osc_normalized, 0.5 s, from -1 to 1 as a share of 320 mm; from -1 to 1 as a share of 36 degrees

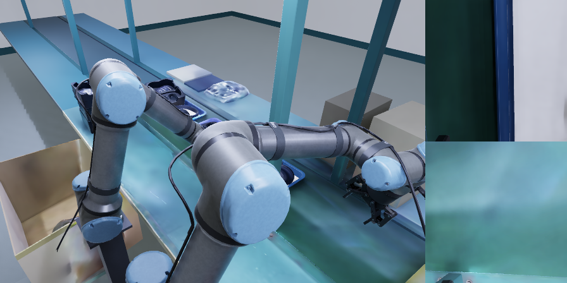R 594 -415 223, 5 37 -93, -13 -92 -38, 87. L 549 -21 85, 37 -1 -93, 93 -1 37, 87. Camera -140 -644 905, 51 65 -56, 79 -62 0

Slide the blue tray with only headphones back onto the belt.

[0.000, 0.000, 0.000, 0.000, 0.000, 0.000, -1.00, -0.154, -0.001, 0.391, 0.000, 0.000, 0.000, -1.00]
